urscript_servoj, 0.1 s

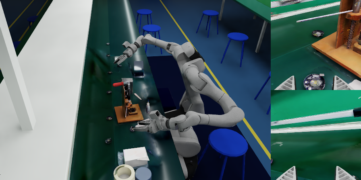R joints -105 -63 54 -84 53 -40 67, 475 -501 113, 74 56 -37, 46 -82 -33, 54. L joints 131 35 -59 -143 -45 34 -43, 370 294 55, 70 -52 -49, -60 -80 0, 55. Camera 513 1510 1184, -8 -82 -56, -99 10 0
servoj([-1.8344, -1.0917, 0.9416, -1.4724, 0.9297, -0.6926, 1.1607]) # right
rq_move(139) # right
servoj([2.2801, 0.6059, -1.0302, -2.4979, -0.7932, 0.5967, -0.7480]) # left
rq_move(139) # left

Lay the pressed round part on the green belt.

servoj([-1.9424, -1.0426, 1.0112, -1.4392, 0.8311, -0.5553, 1.1498]) # right
rq_move(137) # right
servoj([2.2913, 0.5970, -1.0331, -2.5041, -0.7873, 0.5923, -0.7525]) # left
rq_move(137) # left
